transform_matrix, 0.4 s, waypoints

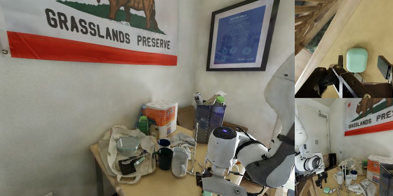R 430 97 62, 9 -16 -98, 84 54 -1, 61. Camera 279 604 604, 75 -62 -22, -63 -78 1
matrix: -0.537 0.839 0.087 0.430 0.825 0.543 -0.157 0.097 -0.179 -0.012 -0.984 0.062; gripper: 0.061

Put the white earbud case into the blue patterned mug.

matrix: -0.539 0.836 0.100 0.430 0.823 0.549 -0.148 0.102 -0.179 0.003 -0.984 0.061; gripper: 0.060
